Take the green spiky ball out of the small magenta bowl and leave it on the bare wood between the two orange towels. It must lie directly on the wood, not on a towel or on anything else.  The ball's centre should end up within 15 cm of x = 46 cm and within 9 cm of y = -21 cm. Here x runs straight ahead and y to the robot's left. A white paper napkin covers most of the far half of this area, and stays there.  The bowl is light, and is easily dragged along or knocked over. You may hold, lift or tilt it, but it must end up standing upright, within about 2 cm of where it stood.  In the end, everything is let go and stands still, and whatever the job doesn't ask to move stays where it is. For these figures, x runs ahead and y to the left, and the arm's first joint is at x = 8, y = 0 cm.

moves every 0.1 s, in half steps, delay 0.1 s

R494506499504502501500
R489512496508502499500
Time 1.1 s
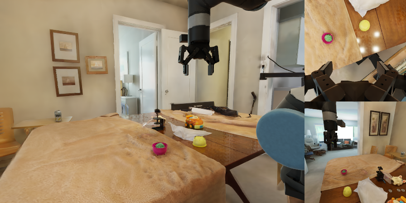C507 R541493397500600498599500516085

R473526491518506499500
R462538487527508499500
R442558481537510499500
R427574477547514498500
R410592472557516500500
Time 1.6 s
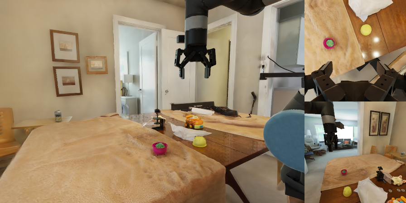C507 R537497396501600509599498512085

R400606466563518499500
R395616465569520500500
R393620462573522501500
R397624463575522501500
R403626462577522500500
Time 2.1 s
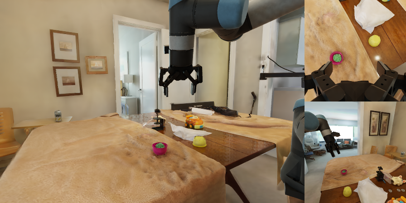C507 R521512393504591541600495501085

R411626464575522499500
R419626465575520499500
R432620471569518500500
R441614475563516499500
R455598480553514499500
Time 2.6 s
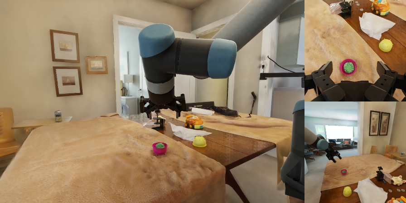C507 R508531388512569572599496488085

R466586484545512500500
R476566488533508500500
R483552491522504500500
R491534494512502500500
R495522495506502499500
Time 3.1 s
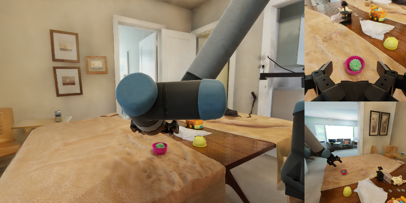C507 R502543386516551584598500481085

R498512498
R498506498
R500504498
hold
hold
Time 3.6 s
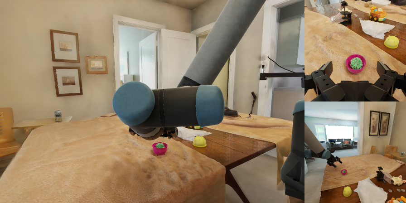C507 R502544386517550585598500481085

hold
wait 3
R503506507
R504514513
R509532530
R514548545
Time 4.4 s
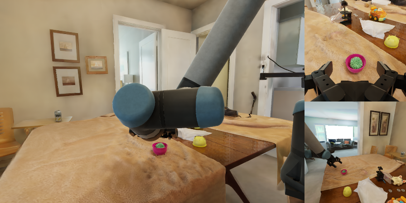C507 R502545386517550585598500481085

R516560556
R520564560
R518562558
R516558556
R514546547
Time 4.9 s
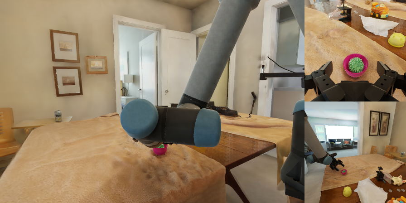C507 R504554394517550585598500481085

R511538539
R510526526500500500460
R507518516500500500460
R504510509500500500460
R503506505
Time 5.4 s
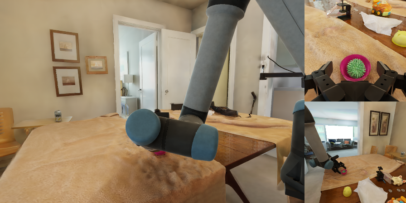C507 R505559399517550585598500481078

R503502505500500500460
R504502503500500500460
R504490503500500500460
R504478503500500500460
R508458503500500500460
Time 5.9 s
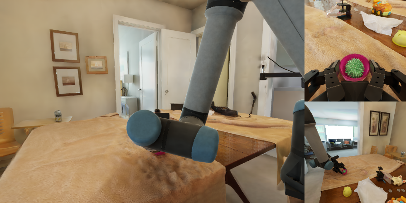C507 R505559399516550585598500481056

R513438506
R515438509
R517444509
R513460506
R509474504
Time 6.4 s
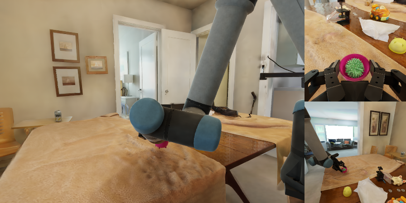C507 R507552400516550585598500481056

R506484501
R502490500
R500494500
hold
hold
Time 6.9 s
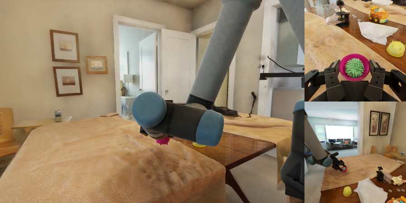C507 R508549401516550585598500481056

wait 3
R508498503491500503490
R517494507485500503490
R543484520473498505490
R566474530462496507490
R601468547452494508490
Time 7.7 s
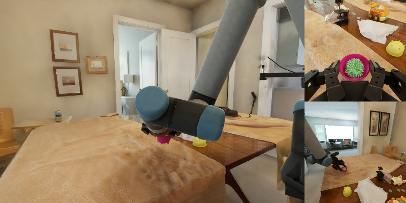C507 R510548402516555582598500481056

R632466558448494509490
R658474569443492510490
R675482576443492510490
R685490580441492512490
R691496581441492512490
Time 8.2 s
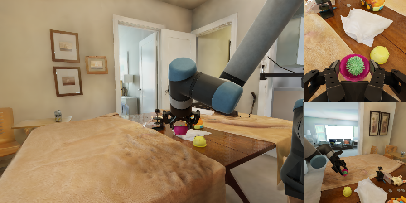C507 R530544411511576564599499484056

R695498582441492512490
R695500582441492510490
R693506581441494510490
R689512579441496510490
R663536568441498510490
